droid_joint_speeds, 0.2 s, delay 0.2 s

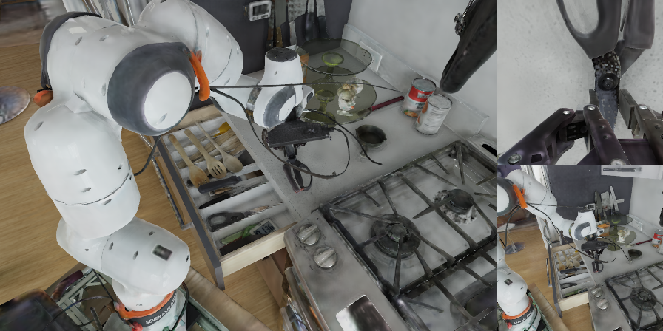R joints 14 1 -15 -138 -5 149 -40, 536 -22 44, 15 -7 -99, -66 74 -15, 24. Camera -89 -359 779, 52 41 -75, 62 -78 0

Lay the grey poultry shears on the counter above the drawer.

[-0.08, 0.07, 0.03, 0.06, 0.32, -0.09, -0.29, 1.00]
